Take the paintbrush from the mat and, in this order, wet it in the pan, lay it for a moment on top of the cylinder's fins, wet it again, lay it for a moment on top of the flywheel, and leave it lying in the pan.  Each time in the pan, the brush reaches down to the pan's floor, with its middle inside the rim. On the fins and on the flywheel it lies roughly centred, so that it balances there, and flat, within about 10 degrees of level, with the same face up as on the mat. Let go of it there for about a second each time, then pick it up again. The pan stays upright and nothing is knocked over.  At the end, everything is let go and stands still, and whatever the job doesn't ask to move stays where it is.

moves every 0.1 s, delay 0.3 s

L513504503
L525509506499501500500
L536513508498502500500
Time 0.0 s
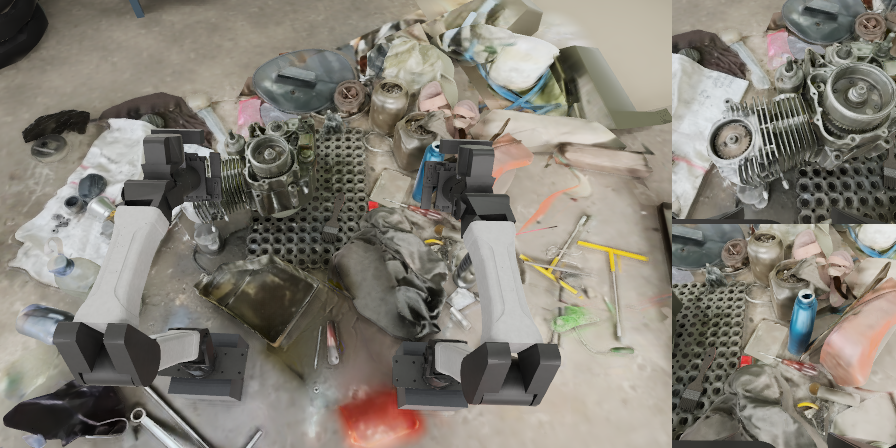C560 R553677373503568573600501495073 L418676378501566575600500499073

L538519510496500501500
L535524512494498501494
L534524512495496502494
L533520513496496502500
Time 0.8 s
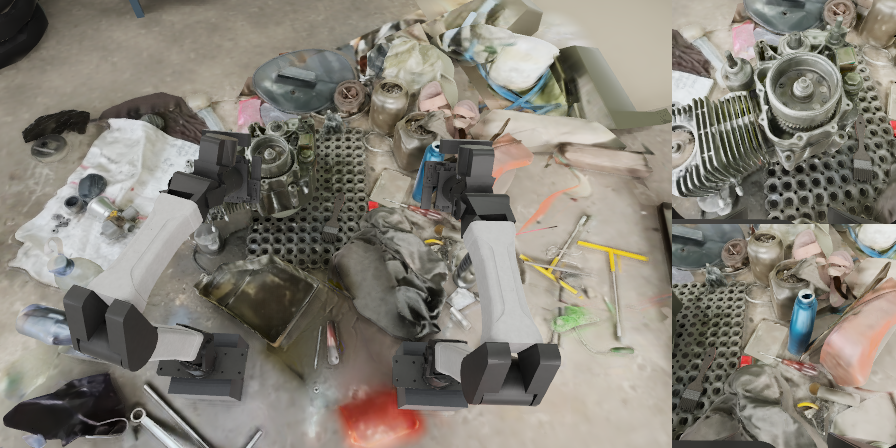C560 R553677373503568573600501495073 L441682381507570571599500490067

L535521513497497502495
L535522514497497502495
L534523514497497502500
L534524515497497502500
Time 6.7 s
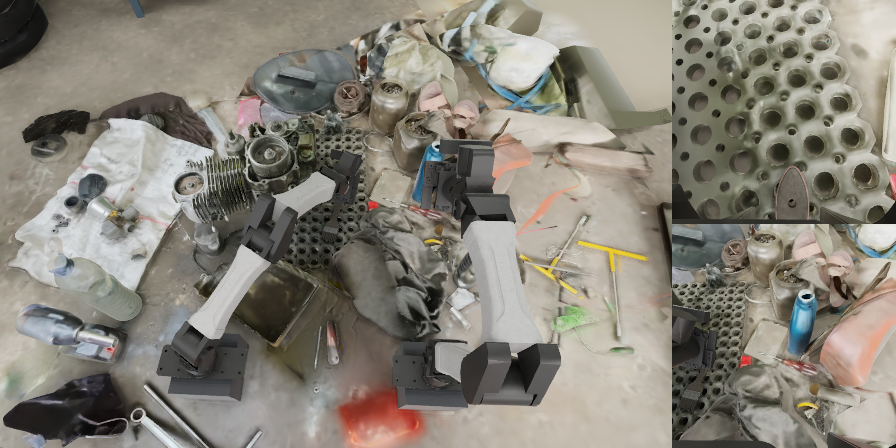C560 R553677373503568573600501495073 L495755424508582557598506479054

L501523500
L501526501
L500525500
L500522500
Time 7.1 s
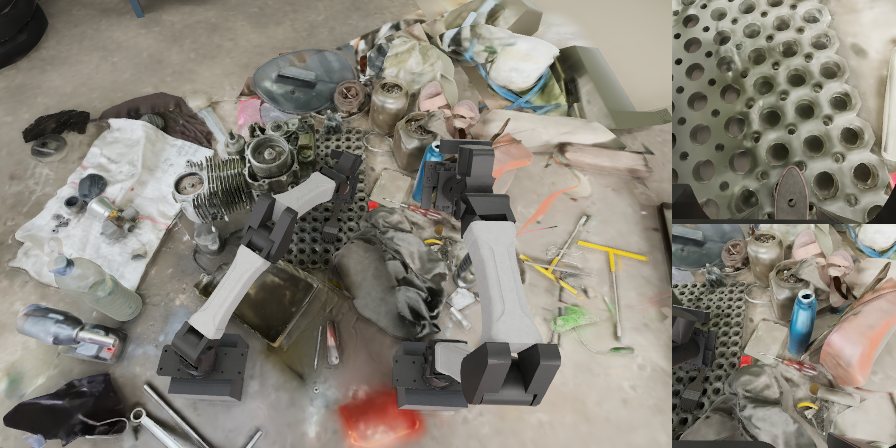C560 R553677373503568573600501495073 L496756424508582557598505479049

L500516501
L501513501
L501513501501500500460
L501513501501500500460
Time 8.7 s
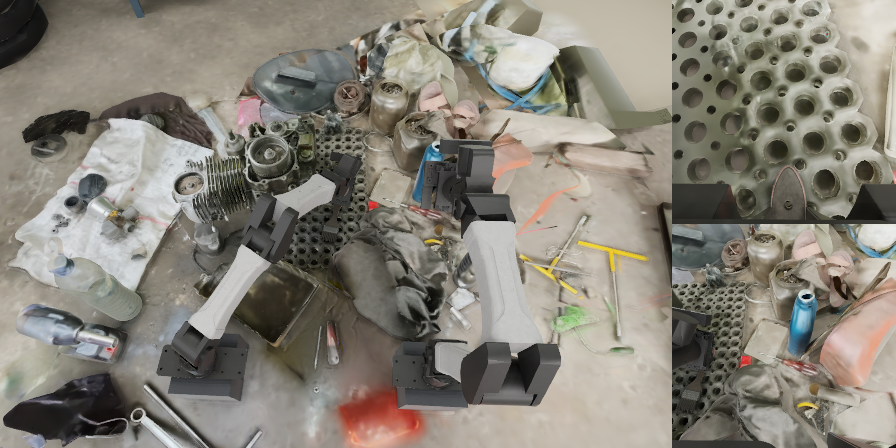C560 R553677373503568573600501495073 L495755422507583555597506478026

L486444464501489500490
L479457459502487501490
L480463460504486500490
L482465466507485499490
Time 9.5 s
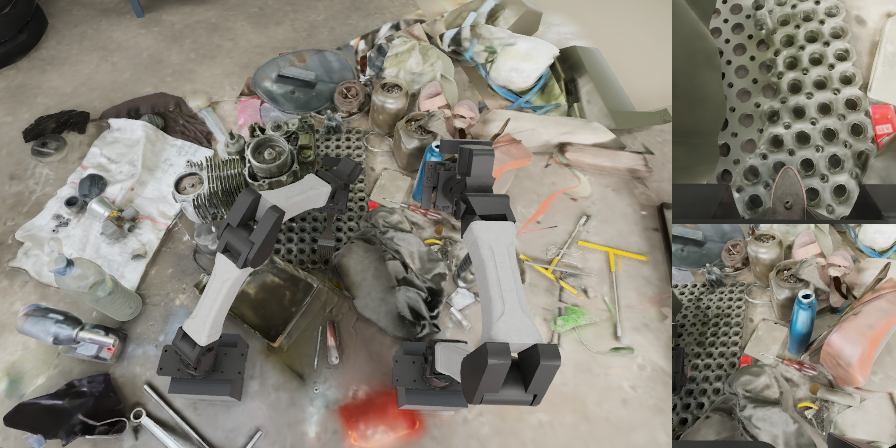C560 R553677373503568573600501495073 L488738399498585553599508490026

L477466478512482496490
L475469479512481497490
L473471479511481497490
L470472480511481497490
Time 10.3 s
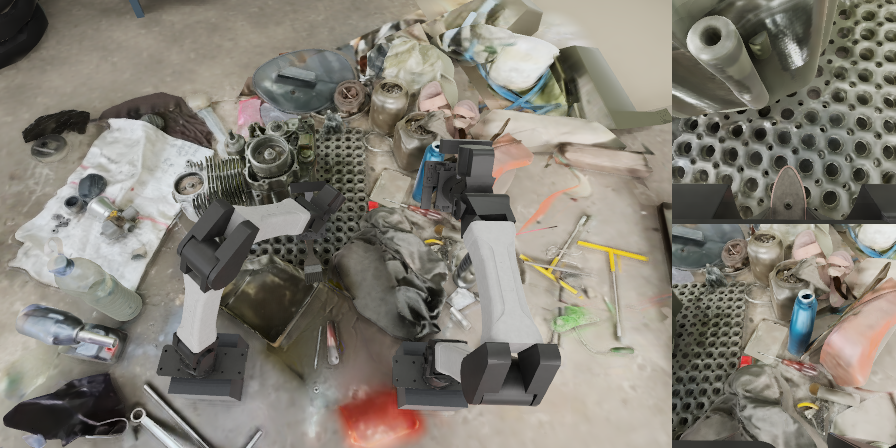C560 R553677373503568573600501495073 L471734378482581555598508520026

L462480484510480499490
L460480484510479499490
L458481485510479499490
L455484483509479500490
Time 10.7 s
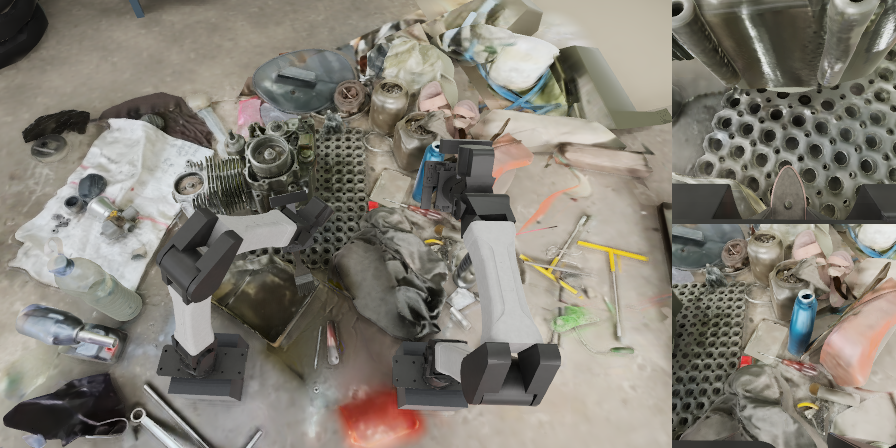C560 R553677373503568573600501495073 L461734370474579555593506535026

L454486480508479501490
L454491480507480502490
L454495480507481502490
L457499482506484503490
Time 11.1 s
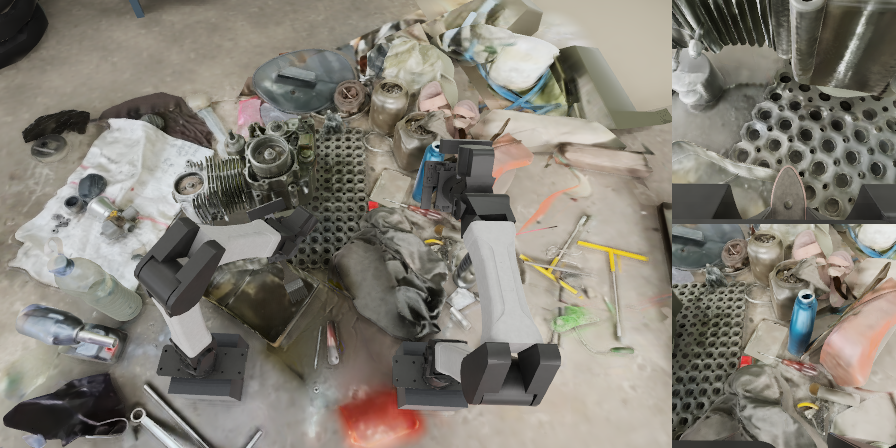C560 R553677373503568573600501495073 L450733365465577554586503551026

L464500486506486502490
L473498493507489501490
L484492501509492500490
L487491504509493499490
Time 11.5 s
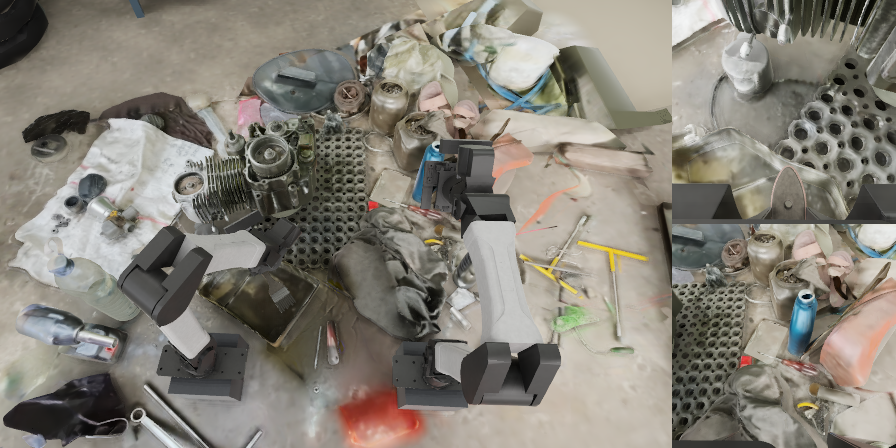C560 R553677373503568573600501495073 L437737356455576547577506563026

L488491506509494499490
L487492504509493500490
L487492503508494500490
L489491504508495500490
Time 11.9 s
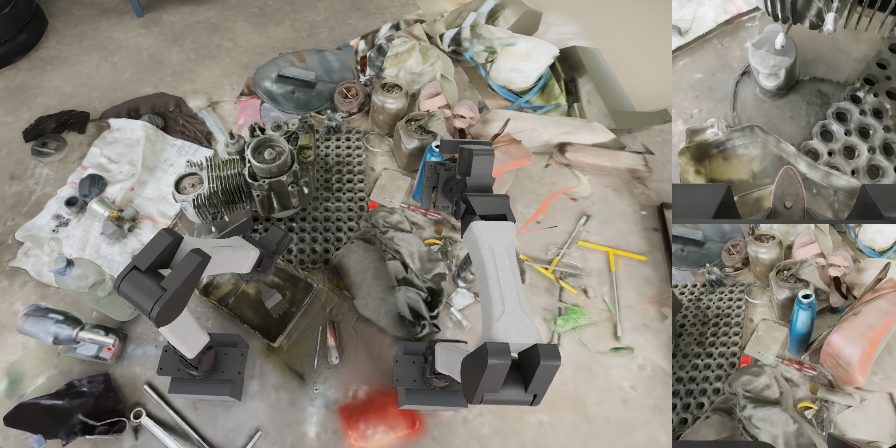C560 R553677373503568573600501495073 L433739354453575546574505567026

L489491504508495500490
L490491505508495500490
L490491504507495501490
L492490506507495501490
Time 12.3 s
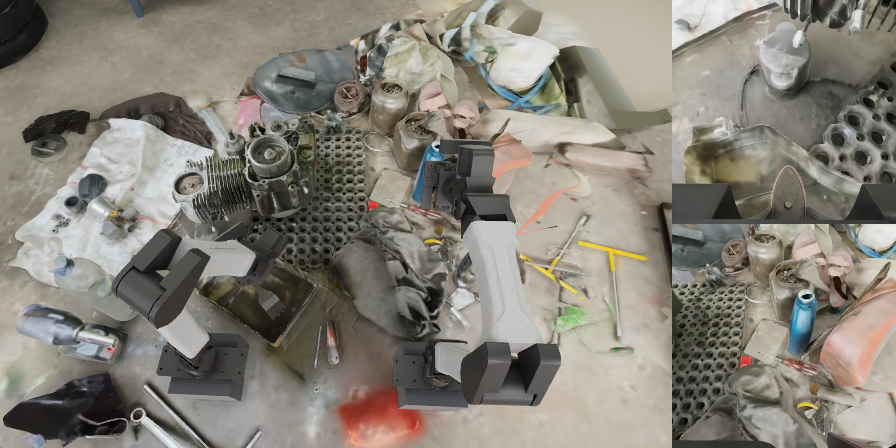C560 R553677373503568573600501495073 L430741353452575545572505569026

L493488507507496501490
L494488506507496501490
L494489505506497501490
L494489505506497501490
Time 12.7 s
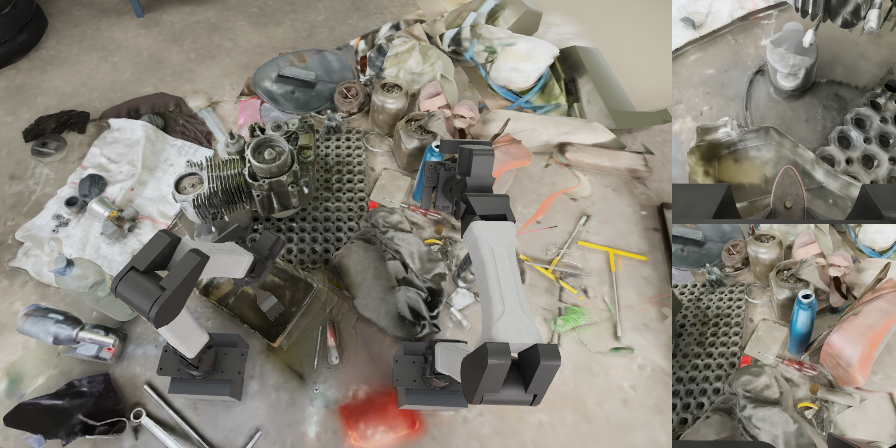C560 R553677373503568573600501495073 L429742353451575545571504571026

L494488505506497501490
L495489505505497501490
L497493503503498501490
L497498500
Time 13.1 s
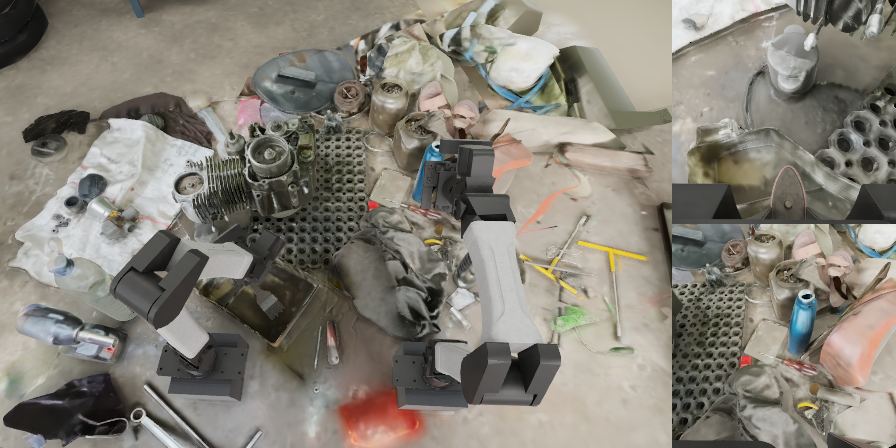C560 R553677373503568573600501495073 L428741353450573546570502572026

L498500498
L499500498
L499500498
L499500498
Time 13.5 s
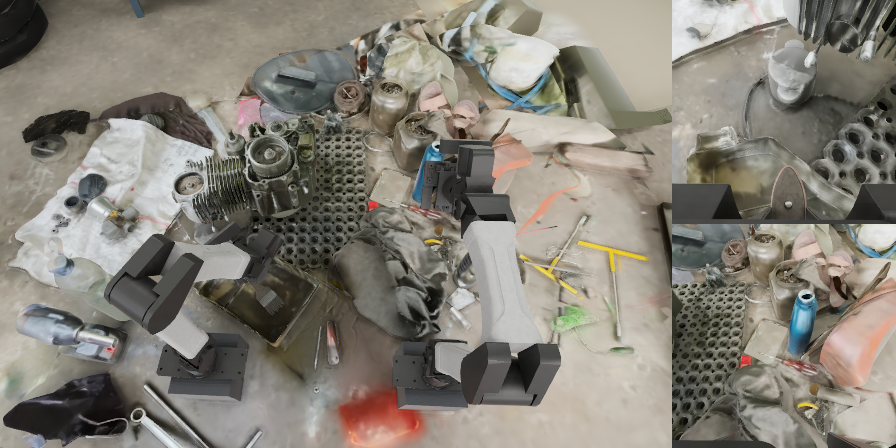C560 R553677373503568573600501495073 L428739355449571548569499573026

hold
hold
hold
hold
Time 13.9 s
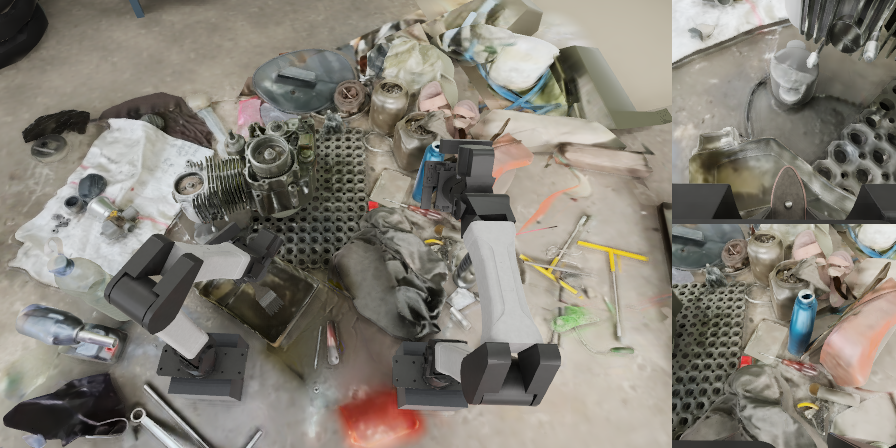C560 R553677373503568573600501495073 L427739354449571548568500573026

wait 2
L502508500
L503517500501501501490
L503526499502500501490
L503532498503500502490
L504532498504500502490
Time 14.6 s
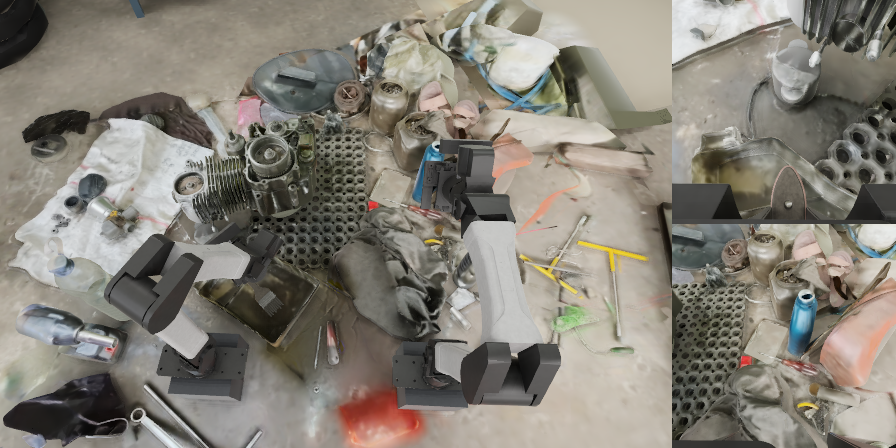C560 R553677373503568573600501495073 L427739354448571547568501573026

L507530502506501501490
L508526505507501500490
L507524505507500500490
L506521505506500500490
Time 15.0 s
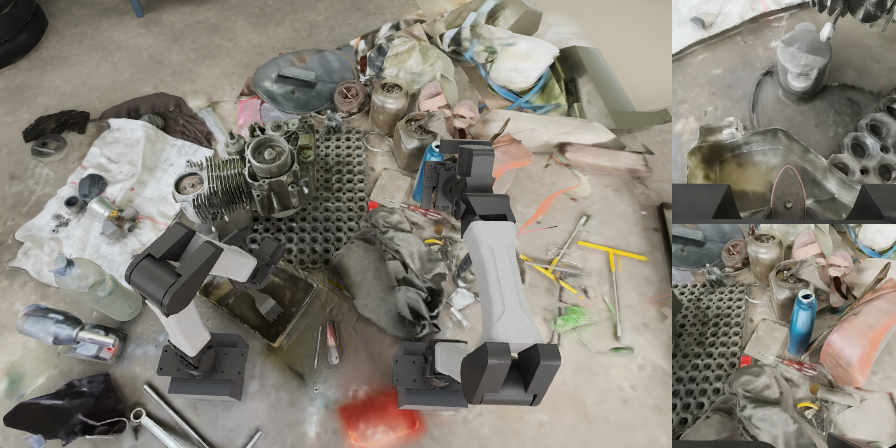C560 R553677373503568573600501495073 L427749352446570546568505573026

L506519504506500500490
L506514503505500499490
L506509503505501499490
L505490504503501497490
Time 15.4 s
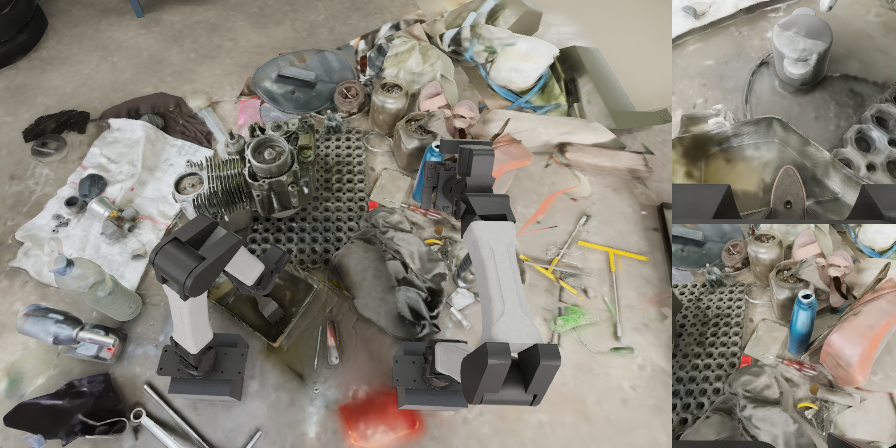C560 R553677373503568573600501495073 L427755352444568548568504573026

L503474505502501497490
L502452510500501497490
L499438512497503497490
L498436517493506500490
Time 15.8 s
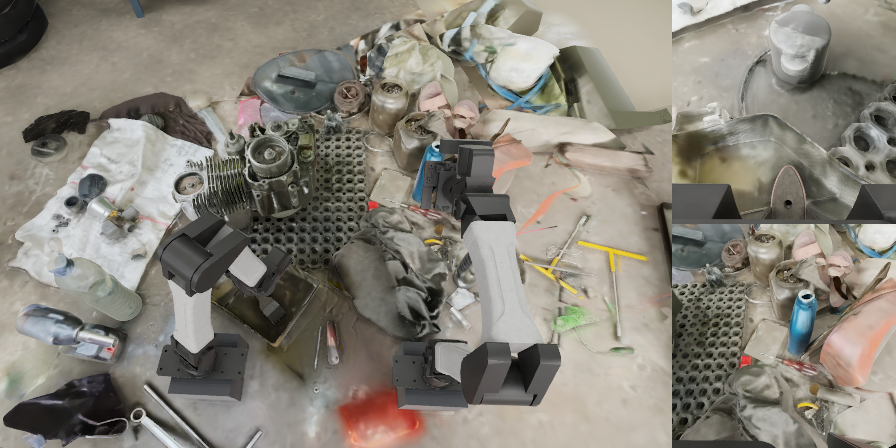C560 R553677373503568573600501495073 L428753354446567550568501573026

L499438520490510501490
L499444522488514504490
L499447524487516505490
L500447527487517505490
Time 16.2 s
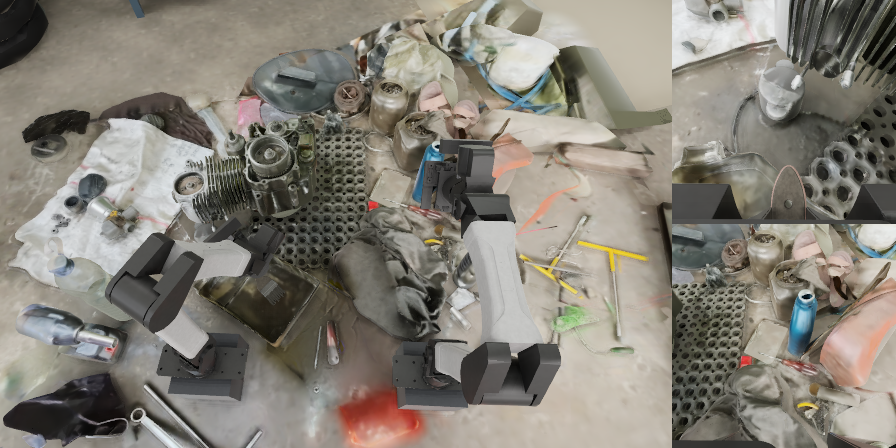C560 R553677373503568573600501495073 L428731363448566554568494573026

L502444530488518505490
L502445533490518505490
L502450533490518505490
L499465532489517505490
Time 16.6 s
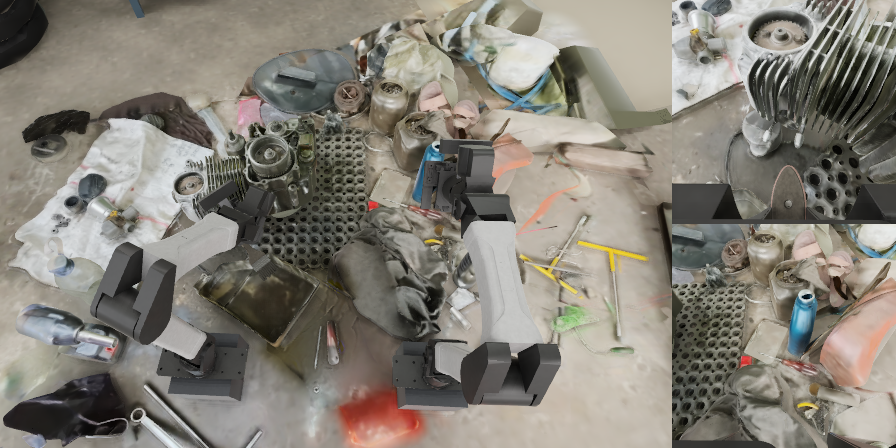C560 R553677373503568573600501495073 L427711375451567556575500566026

L498479531488516504490
L495492531488515504490
L495497534489515503490
L494501538492514501490
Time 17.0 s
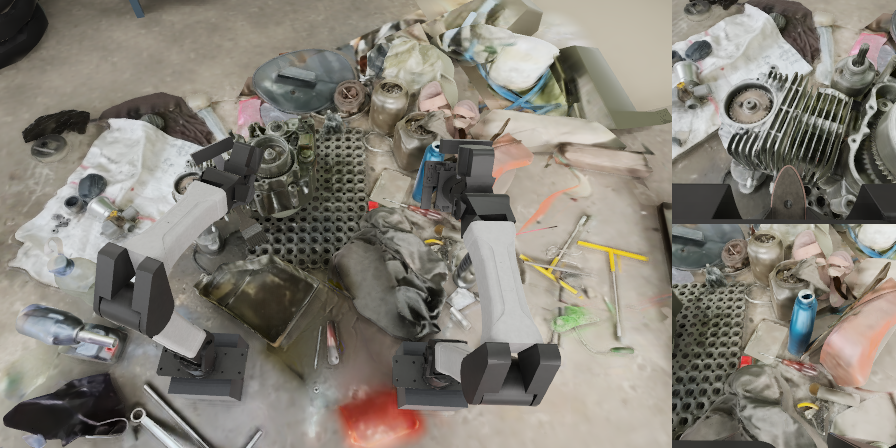C560 R553677373503568573600501495073 L426692388455565561582504557026

L494503541494514500490
L493507543495513500490
L494508547497513499490
L495509550498512499490
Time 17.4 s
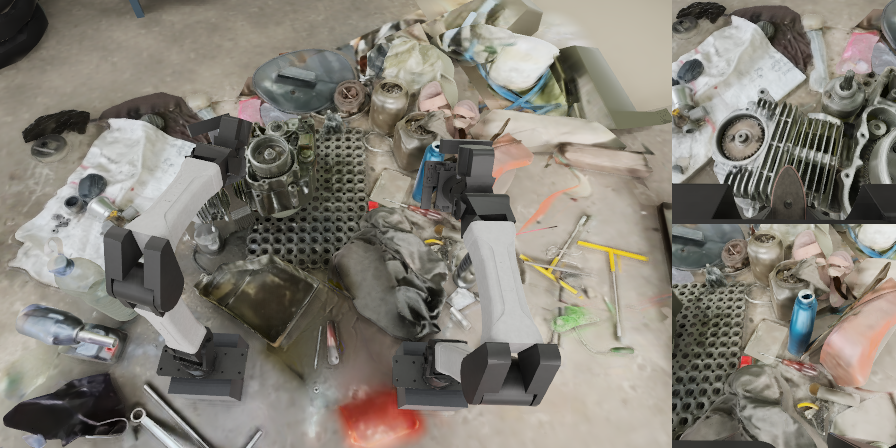C560 R553677373503568573600501495073 L421689398458568560586510549026

L494508552500512498490
L500506540501510498490
L500508537501510498490
L501510535501509498490
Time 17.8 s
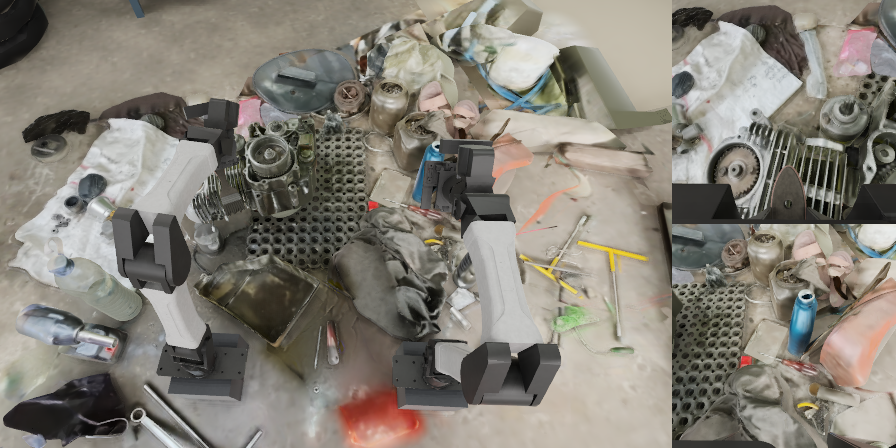C560 R553677373503568573600501495073 L415691410461570559589513543026

L500511537501509498490
L501512529501507498490
L504514523501506498490
L506515521501506498490
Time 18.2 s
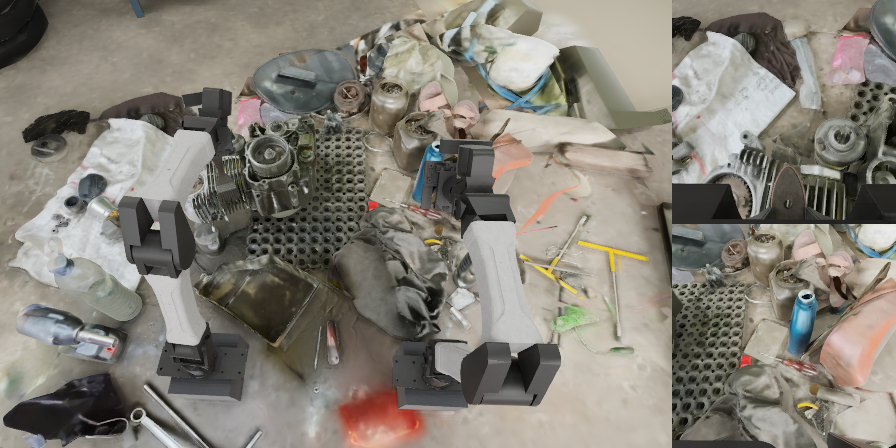C560 R553677373503568573600501495073 L413692418464571561591512539026

L507515522501505497490
L505515521501505497490
L505514520502504498490
L504513519502504498490
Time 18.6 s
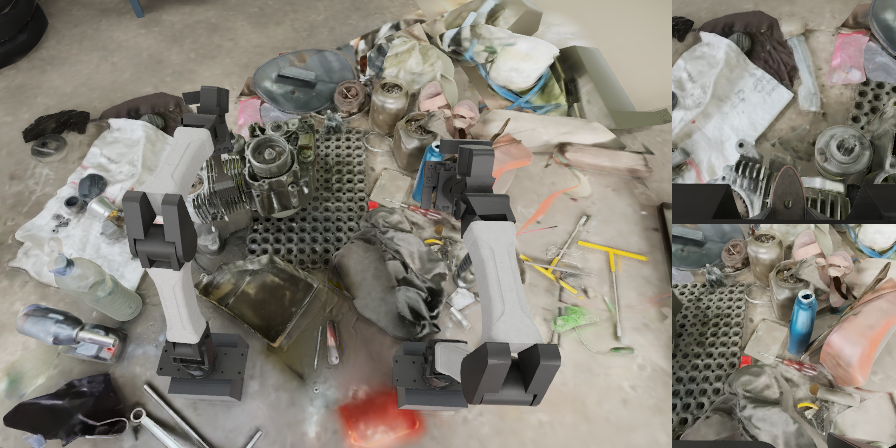C560 R553677373503568573600501495073 L412695420466572560592513537026

L505514519502504498490
L505515519502504498490
L505513518502504498490
L505509517502504498490
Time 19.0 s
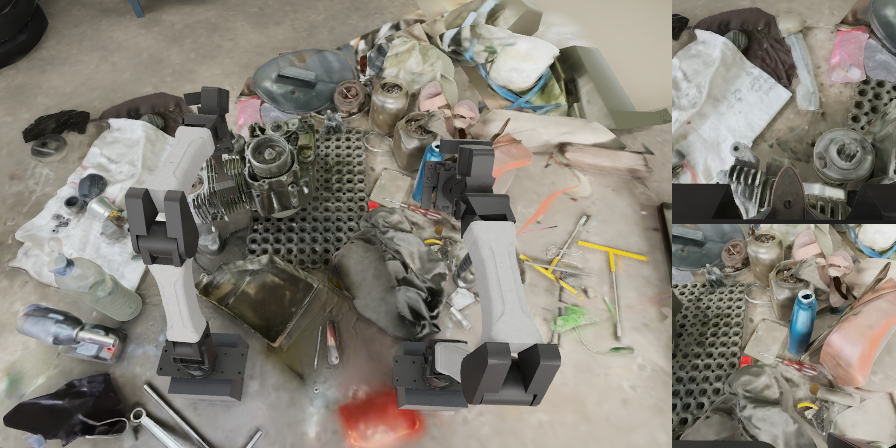C560 R553677373503568573600501495073 L411697422466572560592513537026

L506507516502504498490
L506507515502504498490
L506507514502504498490
L506508514502503498490
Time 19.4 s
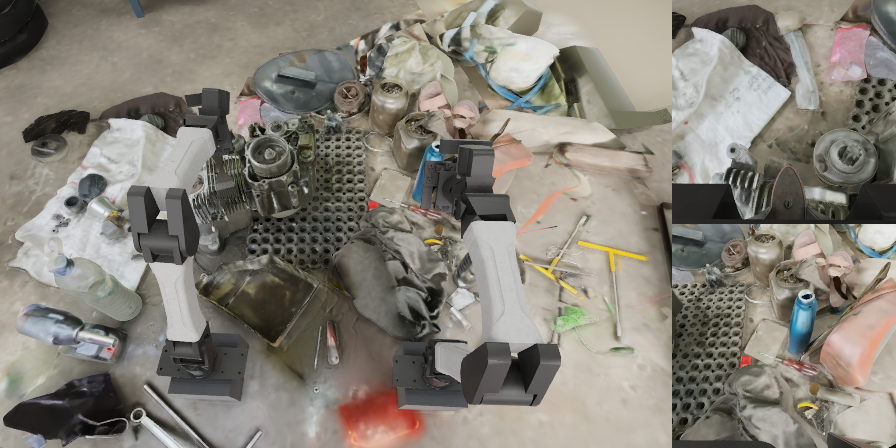C560 R553677373503568573600501495073 L411699423466573560592513536026

L505506512502503498524
L503503508502502499524
L502499504501501499523
L501498502
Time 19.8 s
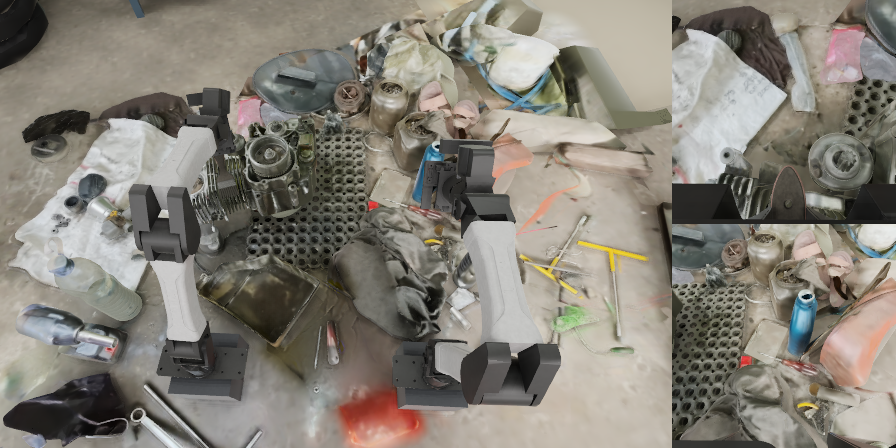C560 R553677373503568573600501495073 L412701425469573561593511535026

hold
L499503498
L499504497
L499504497
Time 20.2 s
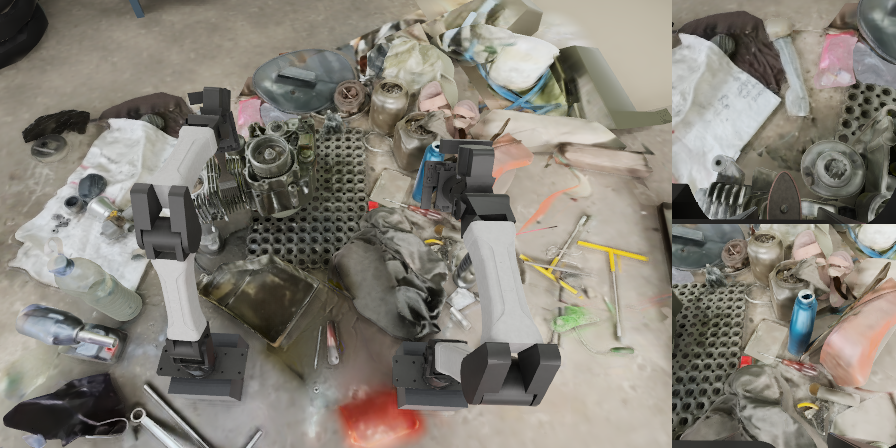C560 R553677373503568573600501495073 L413699427470572563594510534049

L499504498
L500504498
L500503498
L500502498
L500500498
L500500498
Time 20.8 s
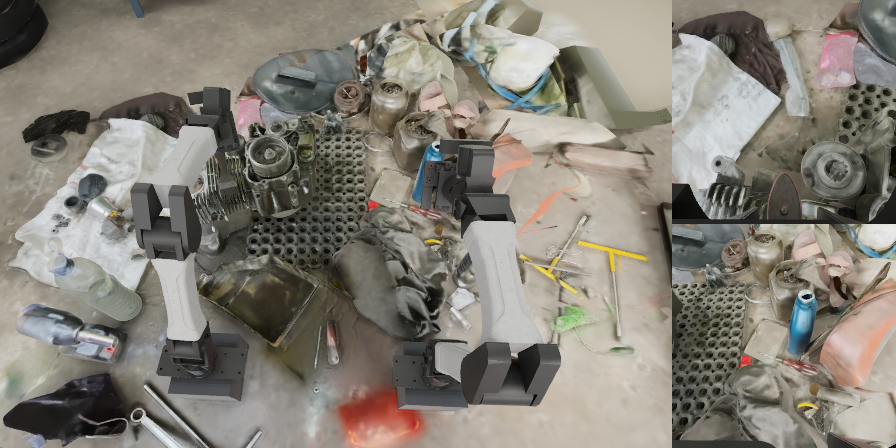C560 R553677373503568573600501495073 L413700427470572563594510534049

L500500498
L500500498
L500500498
hold
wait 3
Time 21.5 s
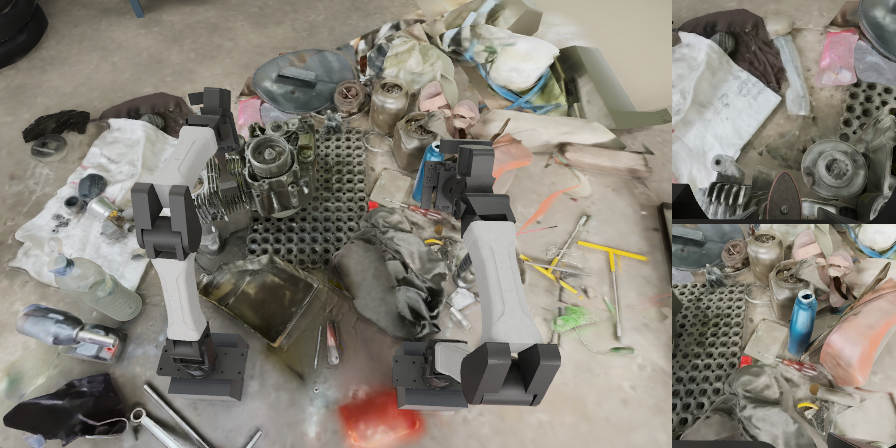C560 R553677373503568573600501495073 L413701427470572562594510534049

hold
L500499500501500500486
L500500500501500500486
L500503500501500500492
L500506500
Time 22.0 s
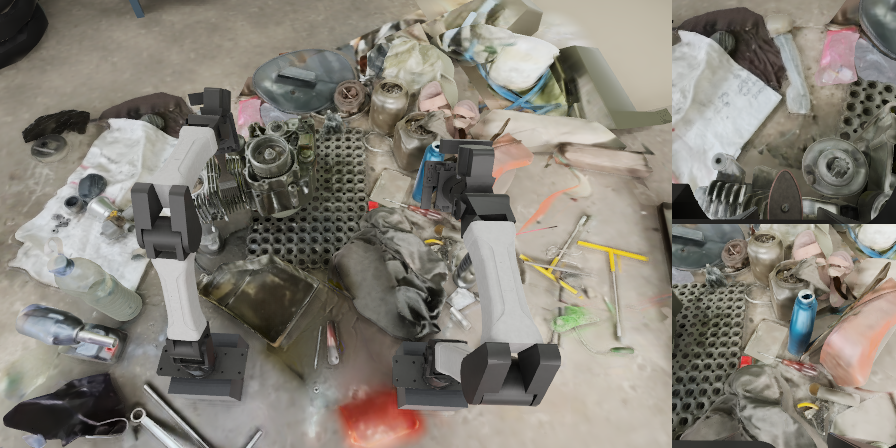C560 R553677373503568573600501495073 L413701426470573562594510533039

L500507500
L500508500
L500506500
L500503501
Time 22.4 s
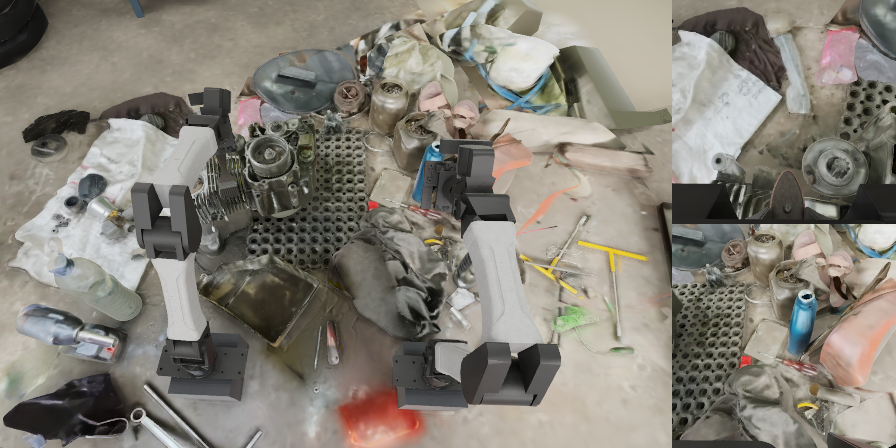C560 R553677373503568573600501495073 L413701426470573562594510533030

L500503502502500500470
L500502502502500500470
L500502502502500500474
L500503501502500500474
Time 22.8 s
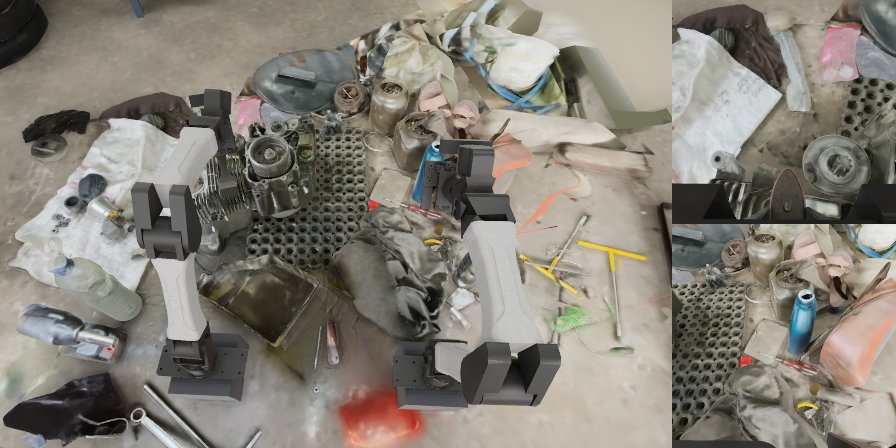C560 R553677373503568573600501495073 L413702426470573561594511533027

L500502501501500500474
L501486498502500501490
L502472495502500501490
L506460485503499501490
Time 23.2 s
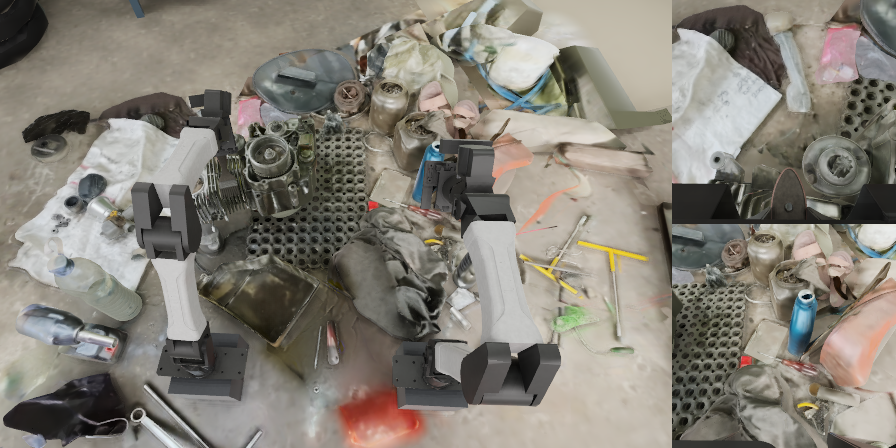C560 R553677373503568573600501495073 L413702426470573562594510534027

L510449476504498501490
L513451465505496501490
L518460457506494501490
L519477451503492501490
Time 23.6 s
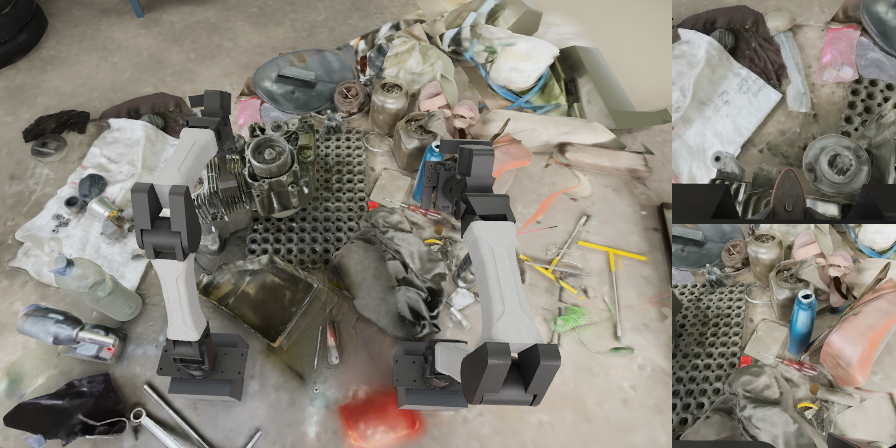C560 R553677373503568573600501495073 L413700425470573562594510534027

L518490453502491500490
L515493456502490500490
L513491456504489500490
L513488457505488501490
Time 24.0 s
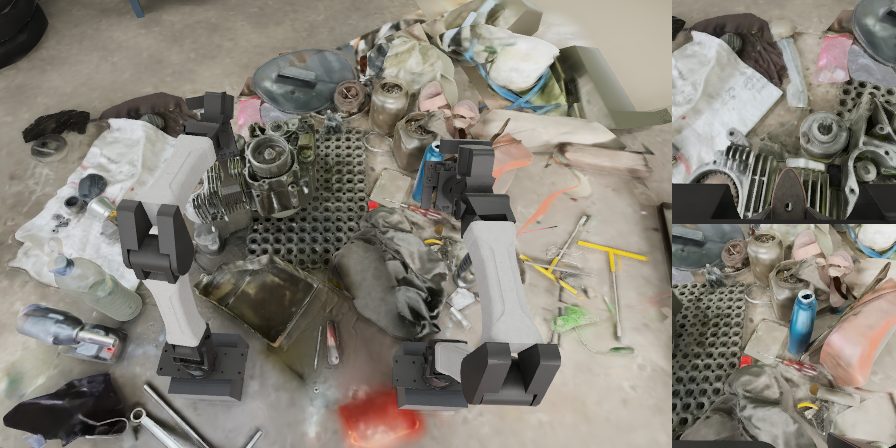C560 R553677373503568573600501495073 L419692412469571563592507537027

L513488457506488501490
L510495458506488501490
L507502457505488501490
L503509459505488501490
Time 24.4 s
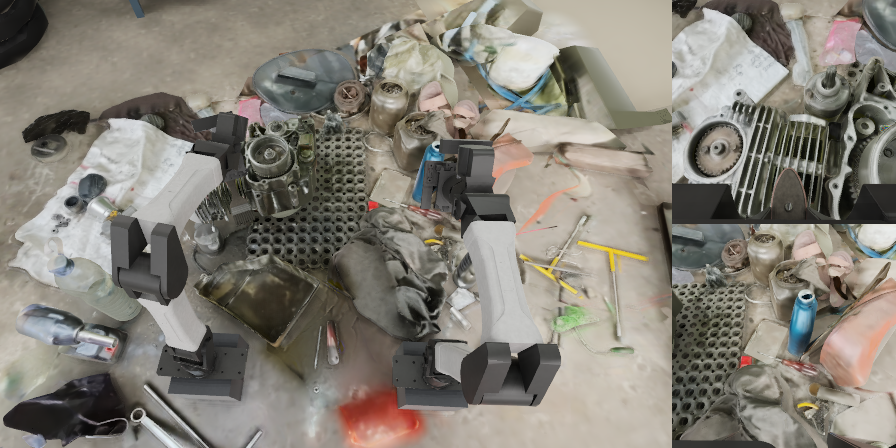C560 R553677373503568573600501495073 L425694399465570562590506544027

L502512464506488501490
L501515469507488501490
L500515475509488501490
L500516479510489500490
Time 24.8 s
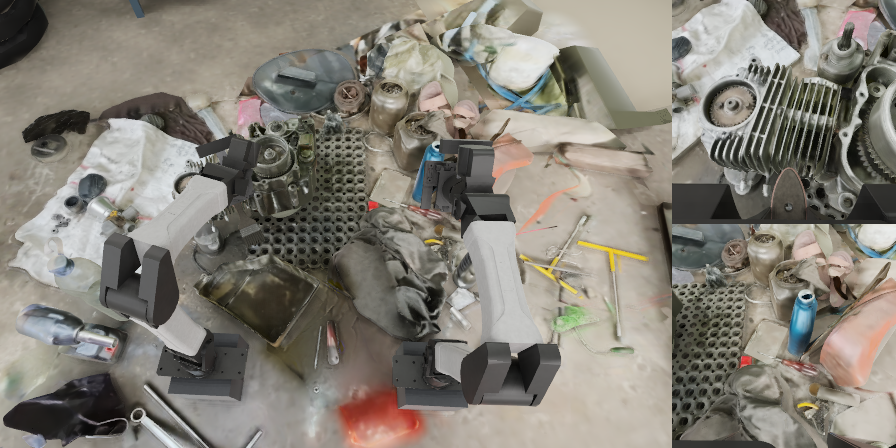C560 R553677373503568573600501495073 L427701384460571558586506551027

L499517481511489500490
L500517483512490500490
L501517484512490500490
L501517485512490500490
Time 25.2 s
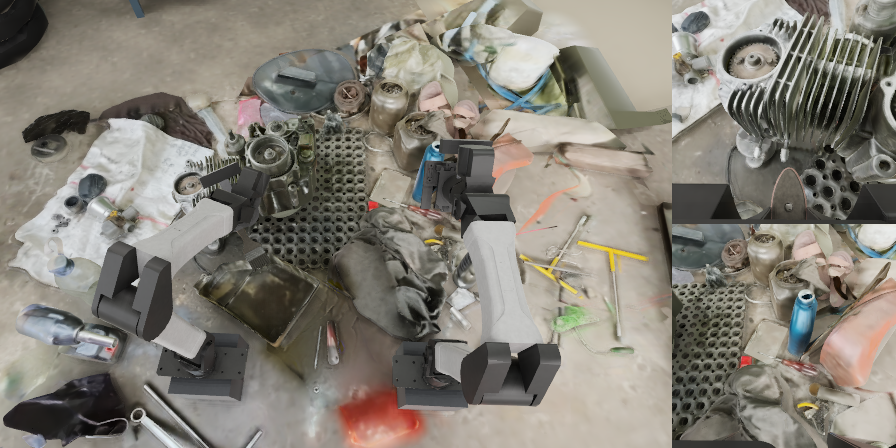C560 R553677373503568573600501495073 L427712374454570555581506559027

L501517485512490500490
L501518486512490500490
L501520485512490500490
L501510494511492500490
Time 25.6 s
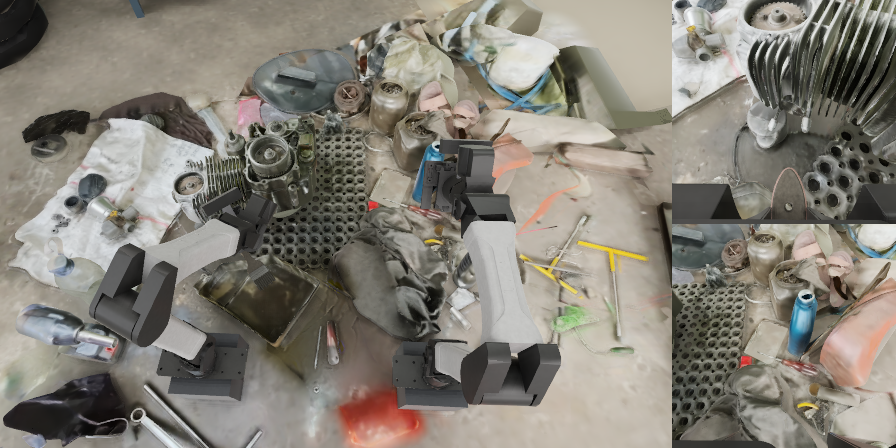C560 R553677373503568573600501495073 L427722365450568554576505565027

L501511494509493501490
L501511495508493501490
L501514492507494502490
L500510494505495502490
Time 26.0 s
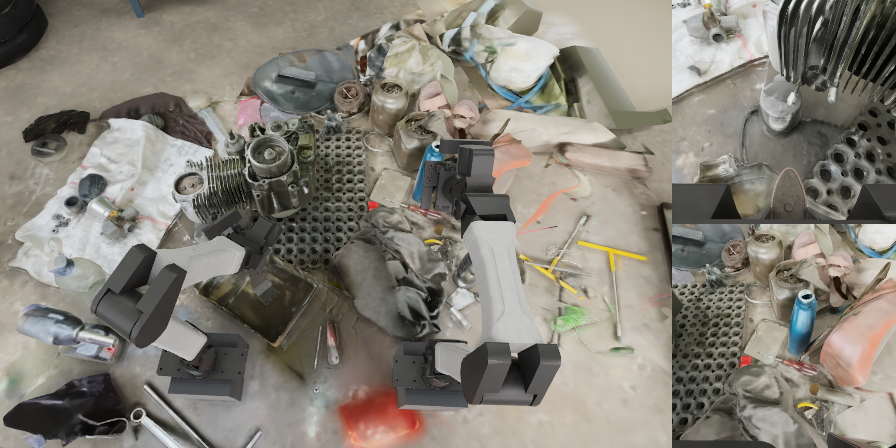C560 R553677373503568573600501495073 L427729359447565554571500570027

L499506497506496502490
L500504499506496502490
L500505498506497502490
L500505498504497502490
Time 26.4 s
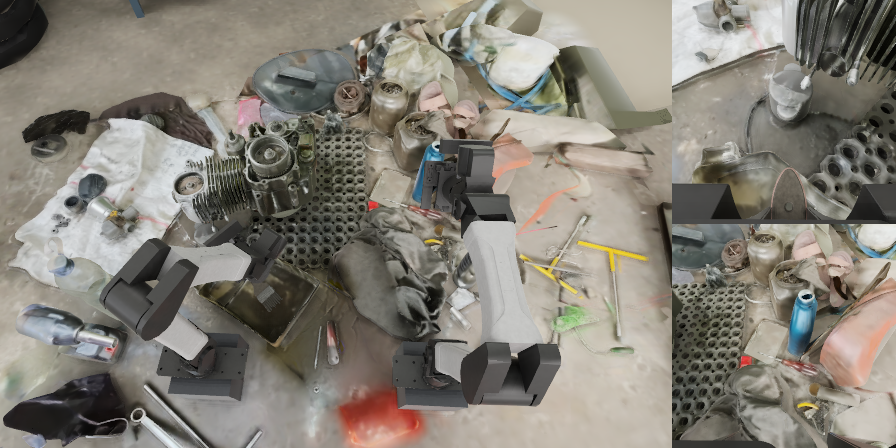C560 R553677373503568573600501495073 L427735356444564553568498573027

L500503498504497502490
L500502499504498503490
L500503498504498503490
L499503498504498503490
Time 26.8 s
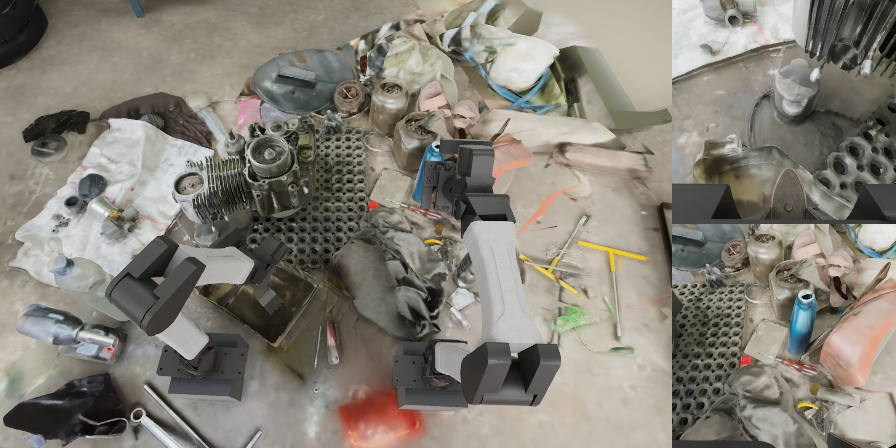C560 R553677373503568573600501495073 L427738354443563552566497575027

L499500500504499503490
L500498502504499503490
L500496504503500503490
L500496504503500503490
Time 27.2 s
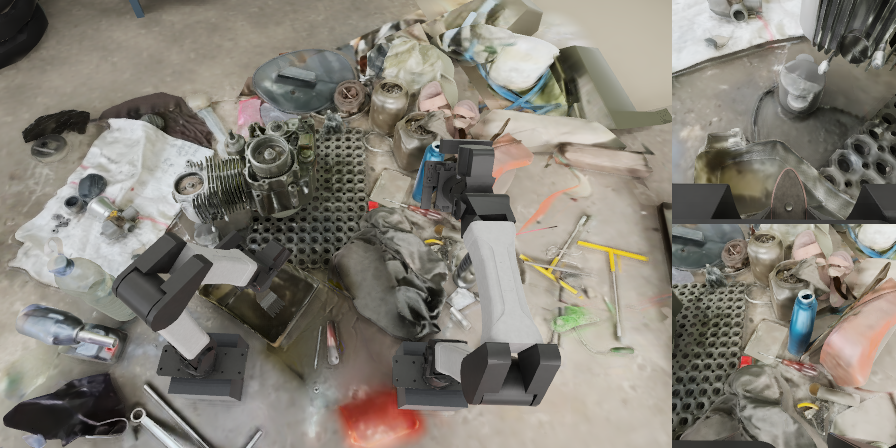C560 R553677373503568573600501495073 L427740352442563552564496577027

L500495504503501503490
L500495504503501503490
L500496504502500502490
L500497503
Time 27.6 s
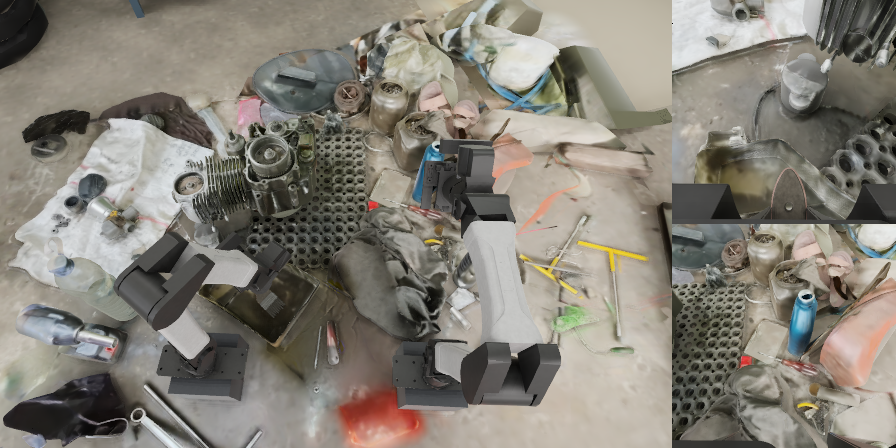C560 R553677373503568573600501495073 L427740352442562552564495577027

L500498502
L501498502
L502498502
L502499501
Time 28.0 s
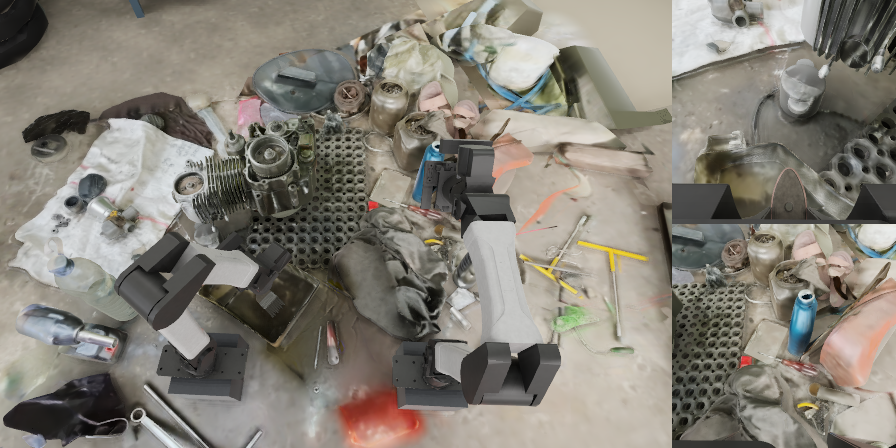C560 R553677373503568573600501495073 L427739353441560553564495577027

L502499501
L502499501
hold
hold
L499500498
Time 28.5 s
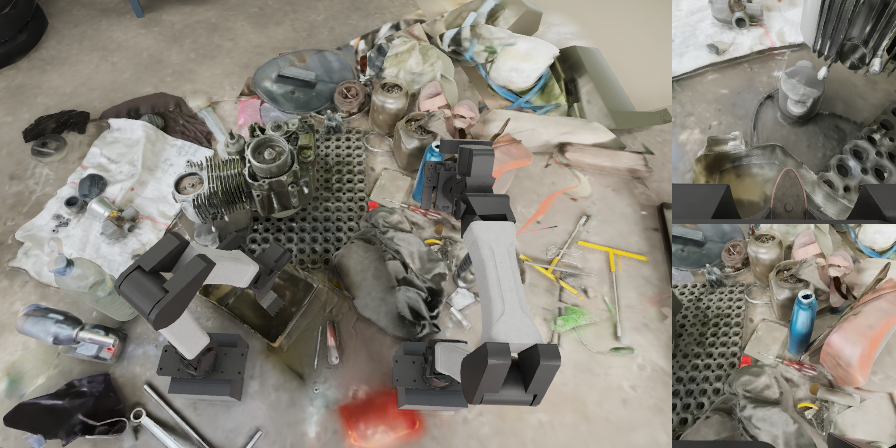C560 R553677373503568574600501495073 L427739353441560554564494577027

L499501498
hold
hold
hold
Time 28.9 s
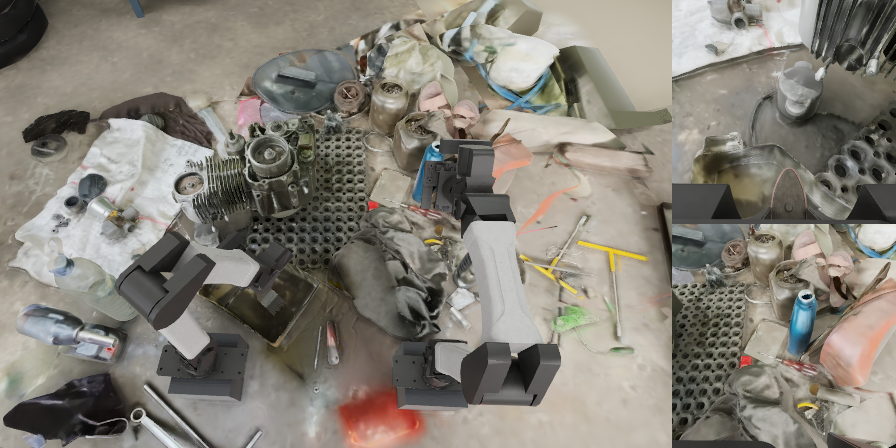C560 R553677373503568574600501495073 L427739353441560554564495577027

L500509499500501501490
L500518499
L501525500502500501490
L501526502504500500490
L501526503505500500490
